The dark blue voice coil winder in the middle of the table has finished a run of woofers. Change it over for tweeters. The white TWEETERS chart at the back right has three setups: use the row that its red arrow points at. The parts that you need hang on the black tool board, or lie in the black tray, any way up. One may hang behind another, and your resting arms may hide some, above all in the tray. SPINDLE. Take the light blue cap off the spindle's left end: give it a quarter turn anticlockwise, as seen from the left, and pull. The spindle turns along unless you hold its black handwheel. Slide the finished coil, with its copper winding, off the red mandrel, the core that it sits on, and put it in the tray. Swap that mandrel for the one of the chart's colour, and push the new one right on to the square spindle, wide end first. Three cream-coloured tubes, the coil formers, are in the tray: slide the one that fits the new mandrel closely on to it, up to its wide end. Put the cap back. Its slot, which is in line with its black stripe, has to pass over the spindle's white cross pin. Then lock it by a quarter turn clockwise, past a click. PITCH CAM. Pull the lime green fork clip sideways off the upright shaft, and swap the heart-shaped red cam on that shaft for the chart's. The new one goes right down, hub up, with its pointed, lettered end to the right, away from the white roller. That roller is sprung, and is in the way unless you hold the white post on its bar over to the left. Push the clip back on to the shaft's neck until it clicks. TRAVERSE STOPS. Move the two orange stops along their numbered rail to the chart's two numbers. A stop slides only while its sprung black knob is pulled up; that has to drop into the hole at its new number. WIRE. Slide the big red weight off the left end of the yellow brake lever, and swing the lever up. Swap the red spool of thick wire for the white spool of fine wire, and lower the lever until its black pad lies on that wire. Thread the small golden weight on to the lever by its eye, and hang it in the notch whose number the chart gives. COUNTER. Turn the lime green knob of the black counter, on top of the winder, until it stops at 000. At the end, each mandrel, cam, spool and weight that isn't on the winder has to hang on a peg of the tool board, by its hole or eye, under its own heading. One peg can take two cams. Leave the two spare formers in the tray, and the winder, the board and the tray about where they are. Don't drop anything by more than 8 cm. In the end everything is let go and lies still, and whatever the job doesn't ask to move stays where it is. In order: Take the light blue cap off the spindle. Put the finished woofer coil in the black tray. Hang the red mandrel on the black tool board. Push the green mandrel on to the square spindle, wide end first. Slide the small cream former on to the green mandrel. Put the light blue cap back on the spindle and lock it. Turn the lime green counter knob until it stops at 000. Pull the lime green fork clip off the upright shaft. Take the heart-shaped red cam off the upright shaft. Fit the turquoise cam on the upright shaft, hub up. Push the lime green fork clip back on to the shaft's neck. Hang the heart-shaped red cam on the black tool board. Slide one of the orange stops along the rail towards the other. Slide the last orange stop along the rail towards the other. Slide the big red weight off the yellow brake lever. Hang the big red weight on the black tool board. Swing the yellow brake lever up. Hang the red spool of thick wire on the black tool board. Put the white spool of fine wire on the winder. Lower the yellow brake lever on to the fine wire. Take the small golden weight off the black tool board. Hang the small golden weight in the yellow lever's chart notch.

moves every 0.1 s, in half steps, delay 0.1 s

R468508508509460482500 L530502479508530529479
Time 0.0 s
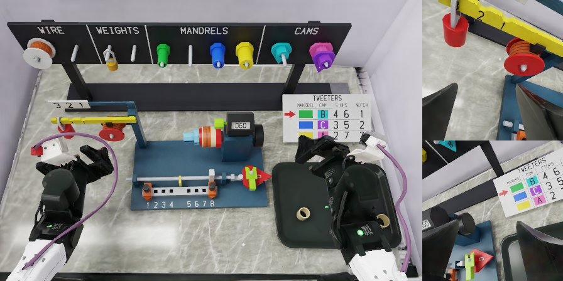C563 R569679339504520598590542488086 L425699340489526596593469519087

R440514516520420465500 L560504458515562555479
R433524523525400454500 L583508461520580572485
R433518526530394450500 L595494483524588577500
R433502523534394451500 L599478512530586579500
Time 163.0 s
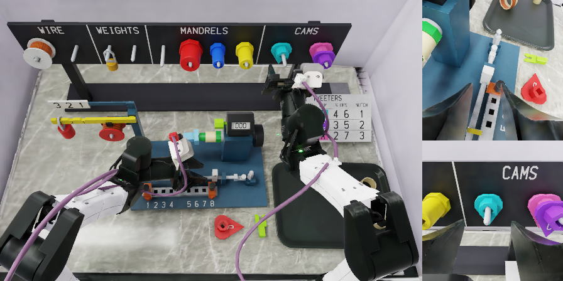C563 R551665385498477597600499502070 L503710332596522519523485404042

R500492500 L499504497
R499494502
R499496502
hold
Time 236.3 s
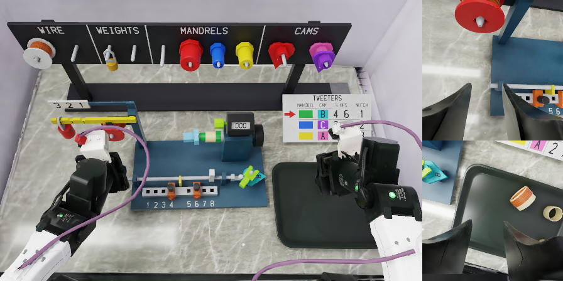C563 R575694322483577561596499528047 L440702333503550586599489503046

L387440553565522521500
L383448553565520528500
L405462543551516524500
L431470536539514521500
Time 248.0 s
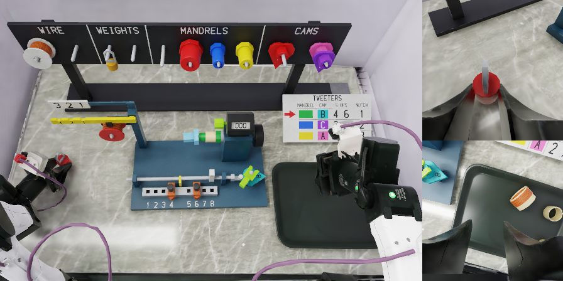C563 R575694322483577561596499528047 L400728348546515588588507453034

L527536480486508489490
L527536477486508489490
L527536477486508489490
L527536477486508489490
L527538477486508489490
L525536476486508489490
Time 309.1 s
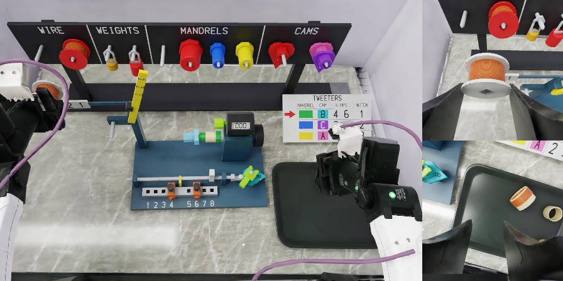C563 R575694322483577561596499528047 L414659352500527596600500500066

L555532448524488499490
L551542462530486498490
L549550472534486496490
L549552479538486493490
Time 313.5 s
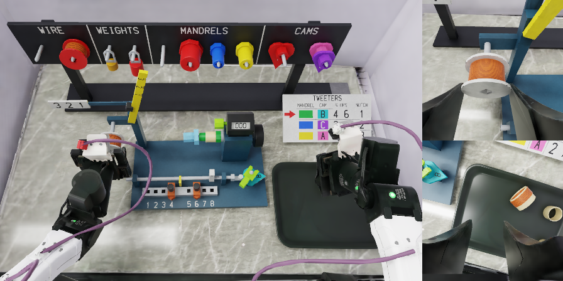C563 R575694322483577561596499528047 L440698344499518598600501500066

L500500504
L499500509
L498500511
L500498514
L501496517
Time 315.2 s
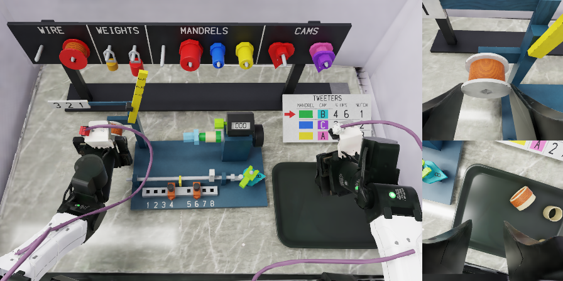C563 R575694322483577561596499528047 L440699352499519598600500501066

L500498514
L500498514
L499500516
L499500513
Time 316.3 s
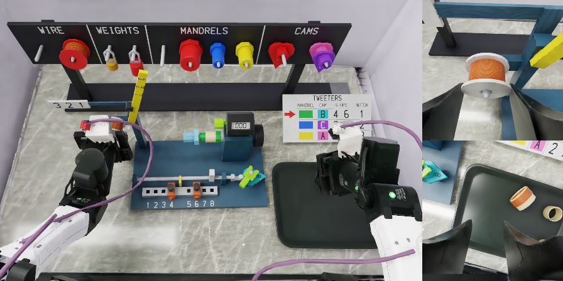C563 R575694322483577561596499528047 L440699355499519598600500501066

L500500500500500500521
L500500500500500500520
L499506497
L500512496
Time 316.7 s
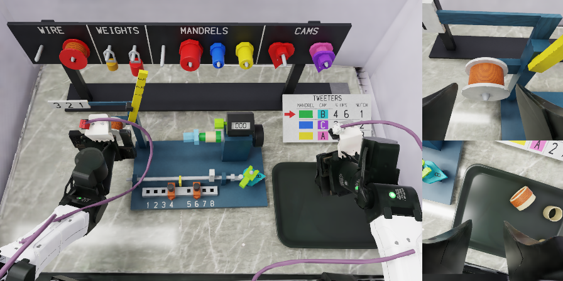C563 R575694322483577561596499528047 L440697356499517599600499501086

L499512494
L499512494
L498512496
L498514496
L496526473491498503500
L494538451488496504500
L492540424483494508500
L489532407482492512500
L512466429488490523500
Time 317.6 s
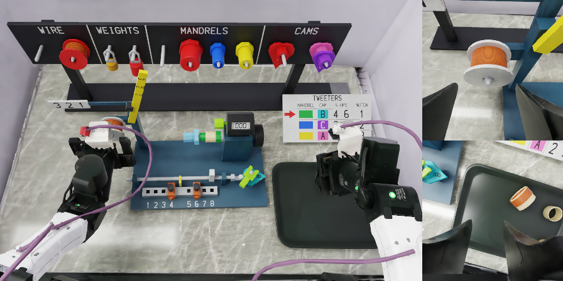C563 R575694322483577561596499528047 L439701350498521598600501501086

L529418455490488534500
L551392476489490543500
L557376489489490550500
L557378489489490550500
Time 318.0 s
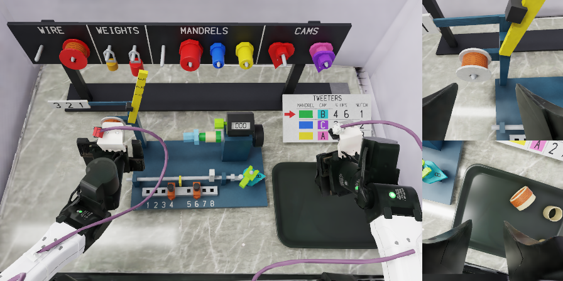C563 R575694322483577561596499528047 L449685345498520598599511500086

L558386488488490552500
L549412491490492541500
L539432492494496532500
L512460515498494518500
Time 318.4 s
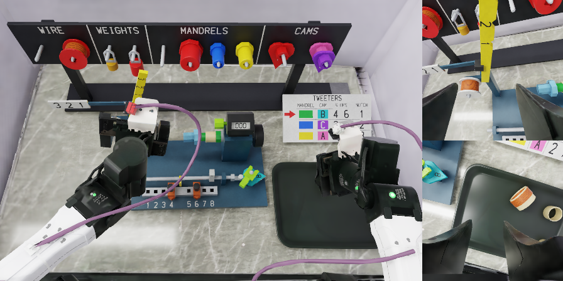C563 R575694322483577561596499528047 L463663345497517598597526499086

L499472538502496508500
L493486533500494504500
L490492522
L497488508
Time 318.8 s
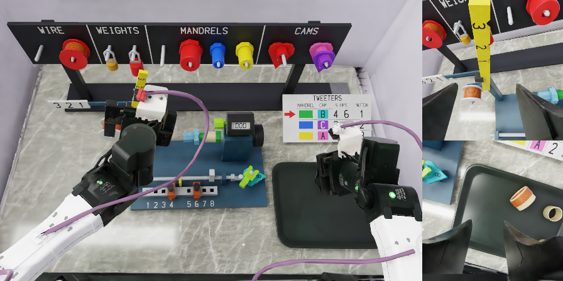C563 R575694322483577561596499528047 L464660350494518598596530500086

L499488502
L499490502
L499492502
L497496501
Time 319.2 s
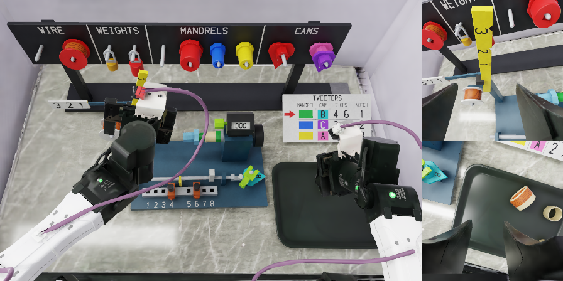C563 R575694322483577561596499528047 L464659350494517598596529501086

hold
L498506499
L498504499
hold
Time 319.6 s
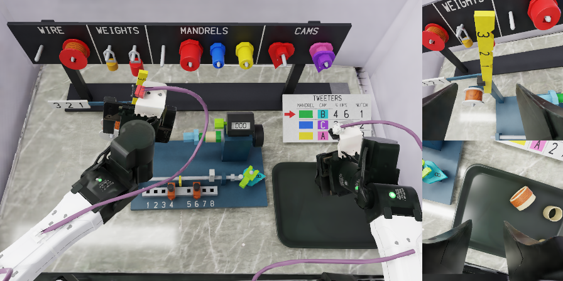C563 R575694322483577561596499528047 L464658350494517598596530501086

hold
hold
hold
hold
L501502520503502499460
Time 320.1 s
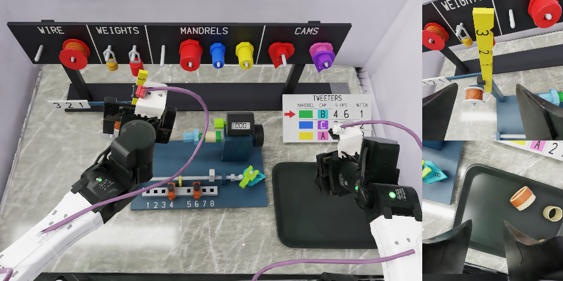C563 R575694322483577561596499528047 L464658350494518598595530500086

L502504542503502499460
L499506554503502499472
L500502555
L503494540505502496500
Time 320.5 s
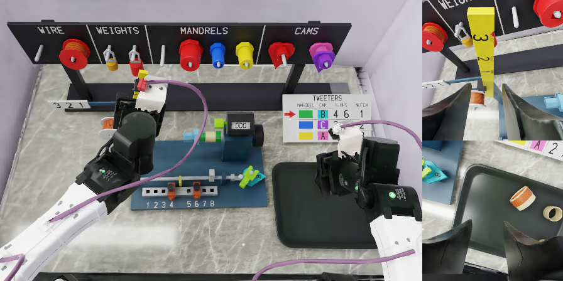C563 R575694322483577561596499528047 L463662356492520598595532501046

L504486527508502495500
L506482516508502495500
L505484508508502495500
L504484505508500495500
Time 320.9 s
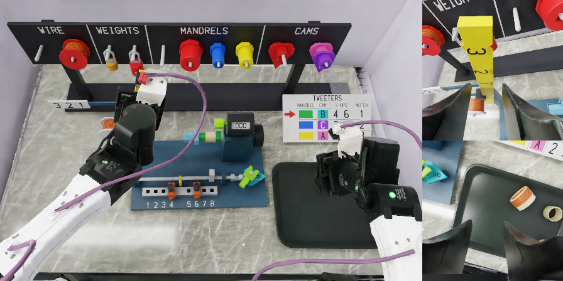C563 R575694322483577561596499528047 L462663359492520598594533501046

L504484505506500494500
L504484505506500494500
L505486503506500494500
L503490502505500496500
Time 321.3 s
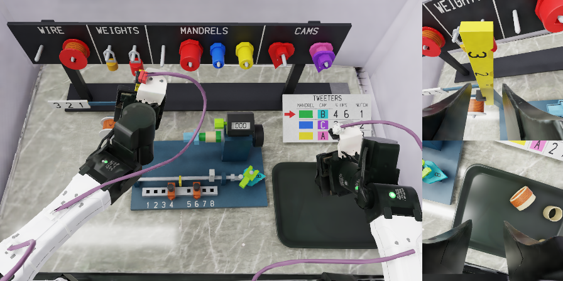C563 R575694322483577561596499528047 L463662360493519598595533501046

L503494502
L502496501
hold
hold
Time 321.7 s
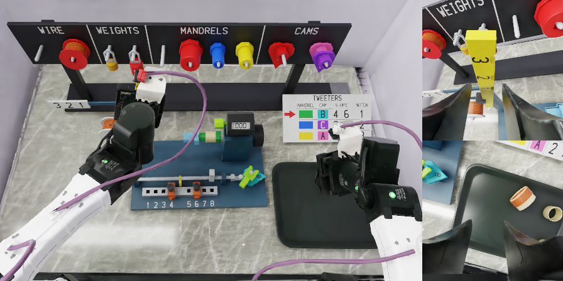C563 R575694322483577561596499528047 L463660360493517598595531501046

hold
hold
L501502498500500500460
L500502500500500500460
L501502498500500500466
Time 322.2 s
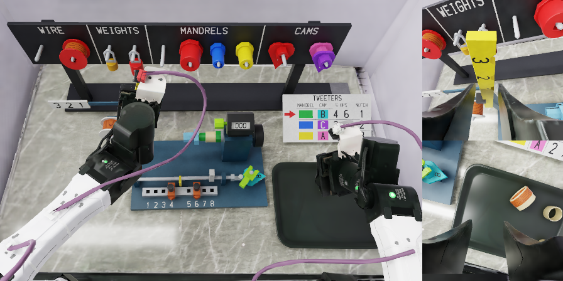C563 R575694322483577561596499528047 L463660360493517598595531501026

L500502500500500500483
L500502500500500500483
L500502500500500500483
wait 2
L500502496499502490490
L501504491499506480490
L482508488496508455490
L464512486495510430490
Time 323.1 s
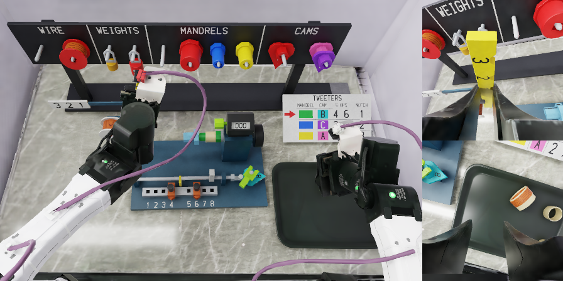C563 R575694322483577561596499528047 L463660360494517598596529501018

L449508486497510412490
L448506488499512406490
L451512487499512409490
L453514488500512407490
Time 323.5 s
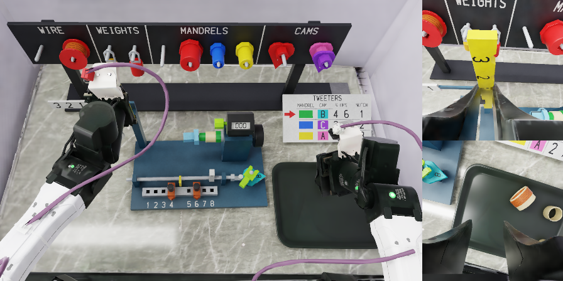C563 R575694322483577561596499528047 L452659360500517599600491501018

L455518488502514408490
L455520488504514410490
L460524488505514411490
L462524489508512410490
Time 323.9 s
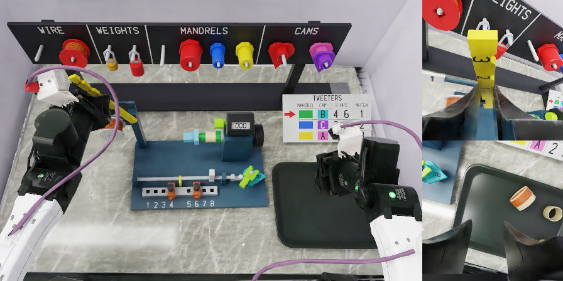C563 R575694322483577561596499528047 L440663359507514599587451501018

L465534492507512412490
L467542495507510412490
L471544493509510413490
L474542493512510412490
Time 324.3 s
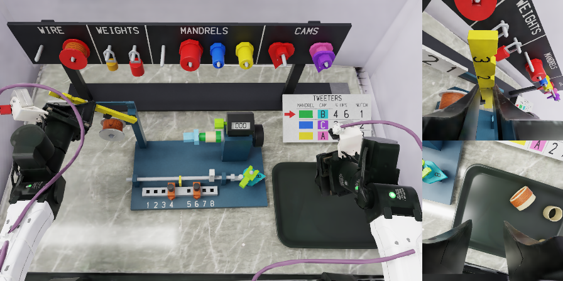C563 R575694322483577561596499528047 L430672359511509599559420500018

L479550491510508414490
L482558491508506417490
L491552492505504434490
L495548492502502449490
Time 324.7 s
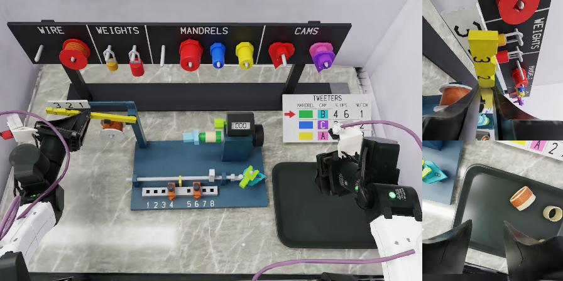C563 R575694322483577561596499528047 L426683359514502599522402499018

L498536492498502466490
L498534492497502472490
L499522497498502484490
L497512501500502493490
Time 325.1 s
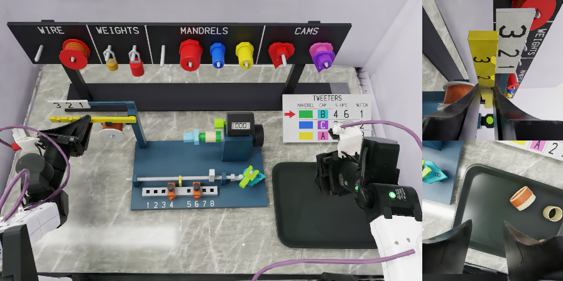C563 R575694322483577561596499528047 L425689359514499599504400499018

L499506502
L499506502
L497504501
L497504501
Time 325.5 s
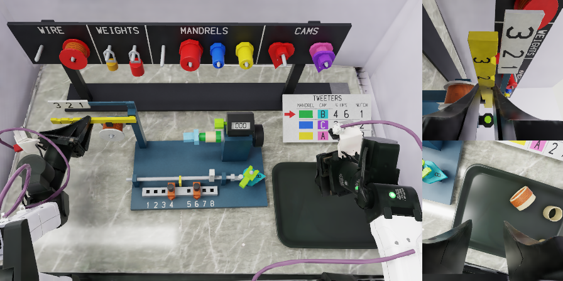C563 R575694322483577561596499528047 L425689359515499599501400499018

L497504501
L497504501
L497504501
L499504502
L499504502
L497504501497498501535
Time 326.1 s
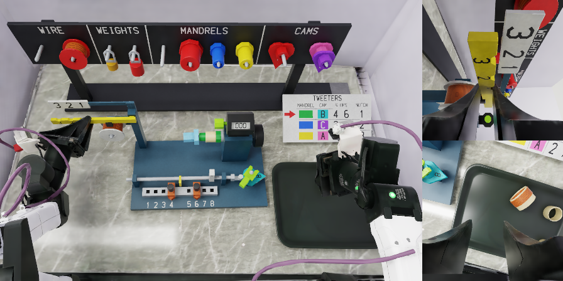C563 R575694322483577561596499528047 L425689359515499599501400498018

L497504501497498501535
L499504502497498501532
hold
hold
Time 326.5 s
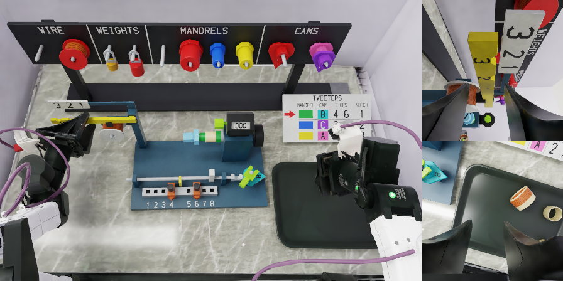C563 R575694322483577561596499528047 L425689359515499599501400498052

hold
hold
hold
hold
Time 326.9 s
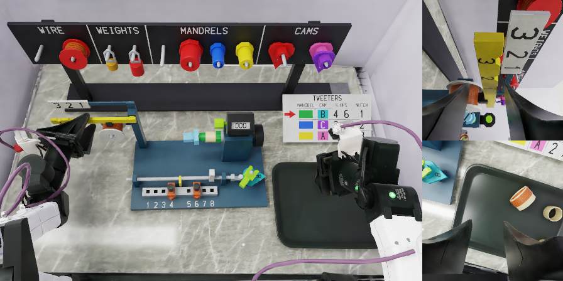C563 R575694322483577561596499528047 L425690359515500599501400500052

L501492484503502499500
L501488469
L499496442497504498500
L497508417489504495500
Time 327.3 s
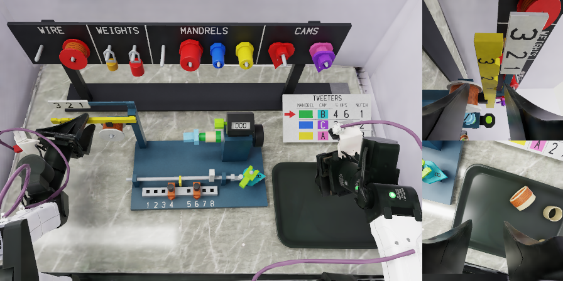C563 R575694322483577561596499528047 L424690358514500599501400500052

L497480412487504499500
L500450419487504501500
L507430441488504518500
L513434458487502532500
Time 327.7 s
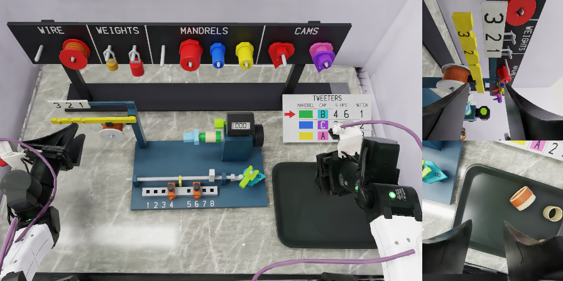C563 R575694322483577561596499528047 L422681346511500599503400499052

L517452492481500555500
L517474514478496571500
L524498537472496587500
L522510550470494598500
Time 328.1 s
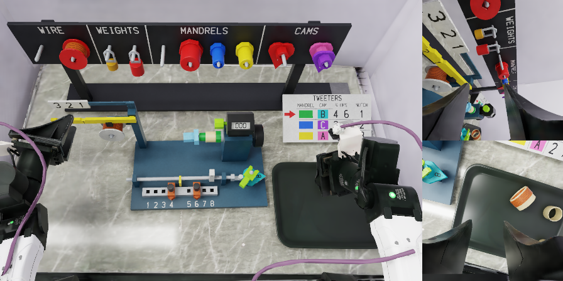C563 R575694322483577561596499528047 L424666345511502599529404499052

L522512557470496605500
L518510557472498610500
L517500551475502612500
L515492548478504612500
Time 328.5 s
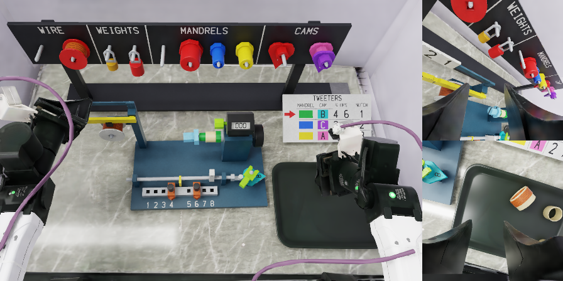C563 R575694322483577561596499528047 L431661354508516598570429506052

L516490549477506609500
L518490550479508606500
L520494558484508595500
L522500562491508584500
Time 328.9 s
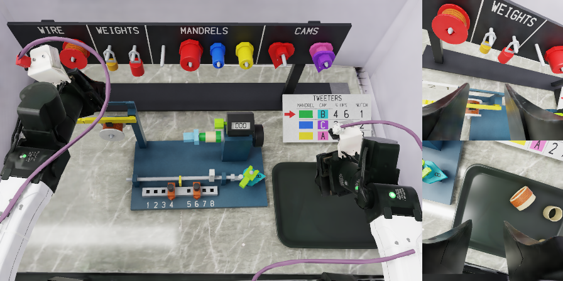C563 R575694322483577561596499528047 L437655363503525597596472504052

L519546570494506561500
L518584576496504540500
L510596566496502521500
L506592554499502509500
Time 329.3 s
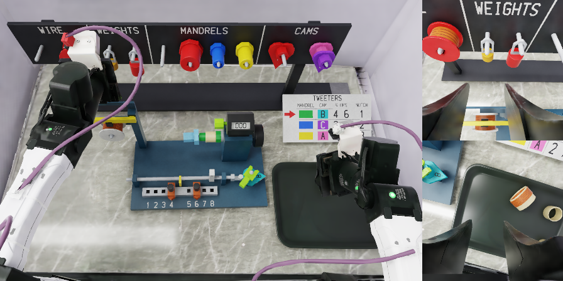C563 R575694322483577561596499528047 L441662374499531595600502500052

L500546555506502502500
L492500564513502494500
L495492552513502492500
L494498534509500489500
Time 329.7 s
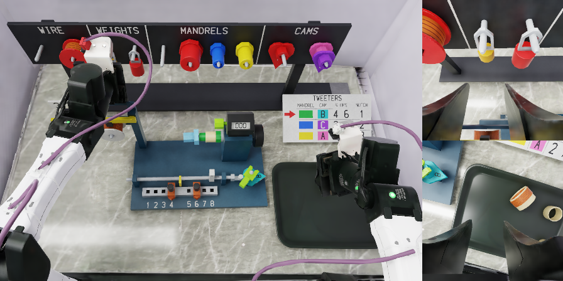C563 R575694322483577561596499528047 L440673381498534594600506500052

L503496514507502490500
L511496509505504492500
L511498509505504492500
L509498508505504492500
